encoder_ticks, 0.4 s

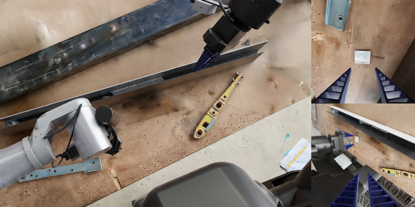R joints 70 -138 -77 -80 -159 84 -94, 347 -182 235, -18 68 -71, 18 -68 -71, 21. L joints -84 58 -75 -121 85 79 -93, 298 99 45, 1 0 -100, 99 16 0, 54. Camera 189 -1 891, 17 -7 -98, -38 -92 0
2842,478,1171,1132,234,3000,980,21,1094,2708,1200,675,3014,2943,989,54

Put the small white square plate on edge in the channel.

2842,478,1171,1132,234,3000,980,20,1103,2705,1191,679,3005,2937,1005,55
